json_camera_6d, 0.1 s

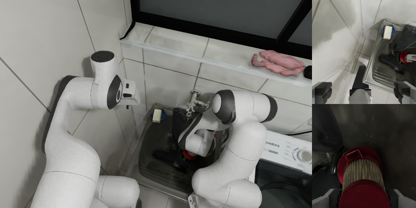R 256 285 1175, -10 59 80, 98 22 -4, 52. L -166 11 777, -2 55 83, 100 0 2, 78. Camera 1107, 1 -55 -83
{"right": {"position": [0.256, 0.285, 1.175], "rotation": [0.196, -0.775, 0.601, 0.976, 0.216, -0.040], "gripper": 0.052}, "left": {"position": [-0.166, 0.011, 0.777], "rotation": [-0.012, -0.834, 0.552, 1.000, 0.001, 0.023], "gripper": 0.078}}

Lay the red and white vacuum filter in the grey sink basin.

{"right": {"position": [0.255, 0.287, 1.180], "rotation": [0.196, -0.776, 0.599, 0.976, 0.216, -0.039], "gripper": 0.011}, "left": {"position": [-0.166, 0.011, 0.777], "rotation": [-0.012, -0.834, 0.552, 1.000, 0.001, 0.023], "gripper": 0.078}}
